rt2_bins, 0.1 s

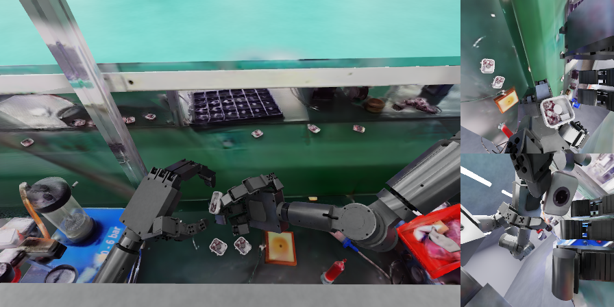R 309 30 280, -27 89 37, -5 -40 92, 30, tips -58 -67 136, -69 -116 136, -34 -106 114, -6 -90 64. L 312 71 296, 9 -69 -72, 99 -4 16, 74, tips -58 70 137, -72 152 129, -50 178 130, -11 105 32. Base. Camera 59 2 755, 66 1 -75, 0 -100 0

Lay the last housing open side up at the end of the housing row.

0 128 128 128 128 128 128 198 128 128 128 128 128 128 128 128 128 128 128 128 128 127 127 128 128 128 104 128 128 128 128 128 128 128 128 128 128 128 128 128 128 128
